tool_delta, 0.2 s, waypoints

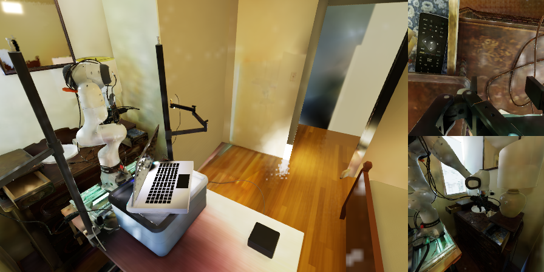R -743 673 1392, -12 99 0, -44 -5 -90, 58. Camera 856, 0 47 88, 100 0 0

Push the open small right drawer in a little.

R514459517496499503508
